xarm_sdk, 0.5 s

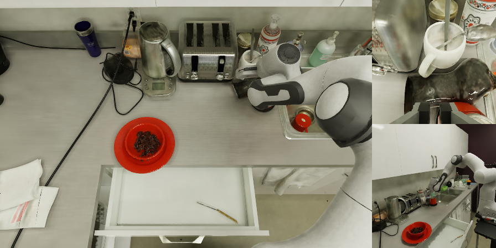R 721 -78 342, 43 5 -90, 10 -99 -1, 9. Camera 90 212 1141, 45 1 -89, 0 -100 -1
arm.set_servo_cartesian([721.3, -78.0, 341.6, -179.4, -25.5, 5.6])
arm.set_gripper_position(103)

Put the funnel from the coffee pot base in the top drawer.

arm.set_servo_cartesian([695.9, -113.5, 347.9, -179.5, -18.1, -1.6])
arm.set_gripper_position(95)
